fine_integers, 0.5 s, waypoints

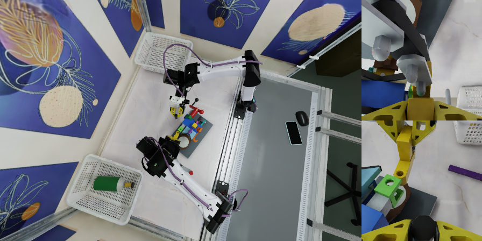R 376 -51 193, -5 90 -44, 100 5 -1, 14. L 346 72 186, -8 -54 -84, 99 -10 -3, 16. Camera 293 115 847, 8 -22 -97, -95 -31 -1
37569,-5083,19254,-14873,-15605,-9260,1444,34632,7193,18555,20043,18298,-6258,1578

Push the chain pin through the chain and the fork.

37568,-5082,19254,-14881,-15619,-9255,0,34430,6670,18519,20167,18219,-6318,0
